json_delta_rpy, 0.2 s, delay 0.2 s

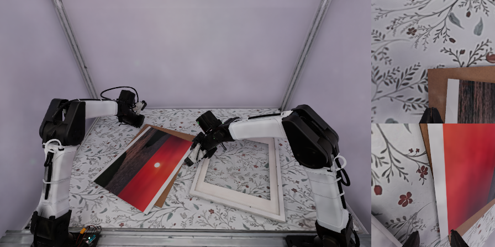R 360 -20 46, 32 46 -83, 47 69 56, 31. L 555 269 47, 55 -19 -81, -38 -92 -4, 0. Camera -179 3 650, 77 2 -63, 2 -100 -2

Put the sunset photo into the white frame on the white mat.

{"right": {"grip": 0.34}, "left": {"position": {"x": -27.8, "y": -1.4, "z": -4.0}, "rotation": {"roll": 0.2, "pitch": 0.4, "yaw": -2.0}}}
